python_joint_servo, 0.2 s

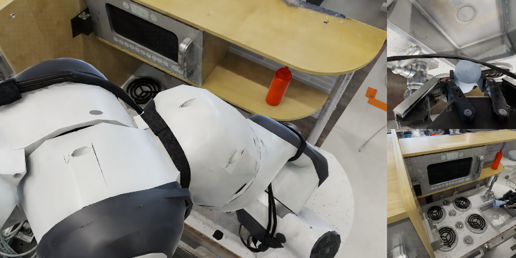R joints -26 59 -6 -96 71 124 -149, 580 -181 66, 34 63 -69, -87 48 1, 43. Camera 215 -306 897, 44 30 -84, 56 -83 0
arm.servo_j([-0.459, 1.038, -0.105, -1.667, 1.242, 2.165, -2.595])
arm.gripper.move(0.043)

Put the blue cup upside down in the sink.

arm.servo_j([-0.382, 0.983, -0.110, -1.746, 1.235, 2.204, -2.446])
arm.gripper.move(0.003)
